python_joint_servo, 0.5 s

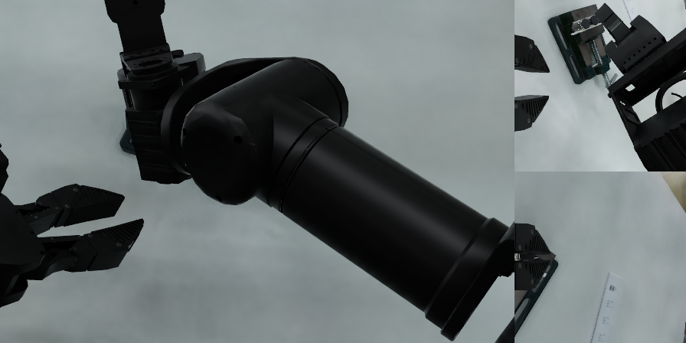R joints -69 -3 77 -60 -91 31 -42, 647 125 93, 67 25 -70, 36 -93 0, 7. L joints -65 76 -85 -125 76 25 8, 455 130 105, 54 -54 -64, -71 -71 0, 29. Camera 165 -36 772, 47 5 -88, 10 -99 0
right.servo_j([-1.213, -0.052, 1.342, -1.049, -1.591, 0.538, -0.727])
right.gripper.move(0.007)
left.servo_j([-1.138, 1.325, -1.479, -2.190, 1.318, 0.430, 0.134])
left.gripper.move(0.029)

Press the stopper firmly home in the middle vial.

right.servo_j([-1.205, -0.042, 1.353, -1.030, -1.580, 0.528, -0.713])
right.gripper.move(0.005)
left.gripper.move(0.030)
